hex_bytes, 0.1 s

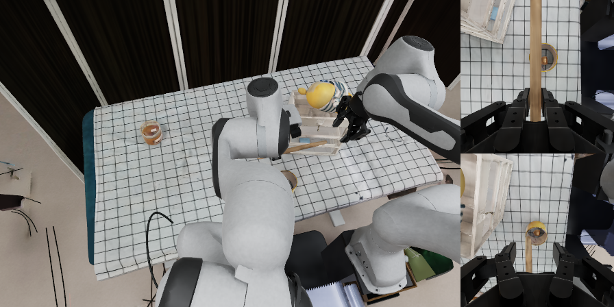R 342 780 543, -22 97 -4, 24 1 -97, 50. L 133 841 503, 18 98 7, 25 2 -97, 14. Camera 1106, 0 86 51, 100 0 0

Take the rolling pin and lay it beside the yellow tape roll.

7C87EE87F7F78008086967F47FC7FE7FE8027F4FEA
